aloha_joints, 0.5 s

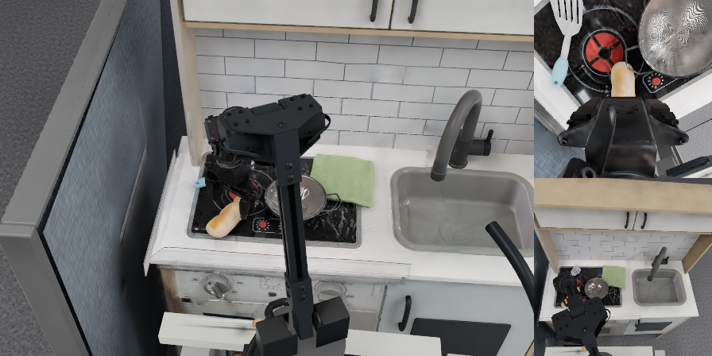R joints 26 15 28 2 45 55, 269 133 111, 1 1 -100, -52 -85 -1, 56. Camera -405 -10 900, 68 9 -73, 12 -99 -1
[0.454, 0.267, 0.483, 0.034, 0.787, 0.964, 1.00]

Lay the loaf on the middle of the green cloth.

[0.454, 0.307, 0.490, 0.039, 0.738, 0.959, 1.00]
